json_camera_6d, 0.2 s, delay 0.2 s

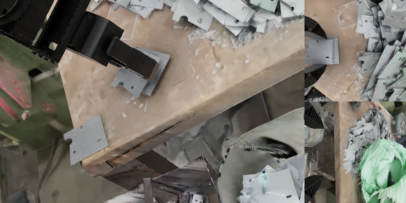R 221 -28 620, 7 -43 90, 86 -44 -28, 94. L -23 -53 881, 52 28 80, 73 35 -59, 57. Camera 702, -45 -39 -80
{"right": {"position": [0.221, -0.028, 0.620], "rotation": [-0.512, -0.788, -0.342, 0.856, -0.436, -0.278], "gripper": 0.094}, "left": {"position": [-0.023, -0.053, 0.881], "rotation": [0.446, -0.895, 0.026, 0.727, 0.345, -0.593], "gripper": 0.057}}

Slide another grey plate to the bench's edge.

{"right": {"position": [0.221, -0.028, 0.620], "rotation": [-0.512, -0.788, -0.342, 0.856, -0.436, -0.278], "gripper": 0.094}, "left": {"position": [-0.072, -0.032, 0.898], "rotation": [0.647, -0.747, -0.156, 0.540, 0.593, -0.597], "gripper": 0.046}}
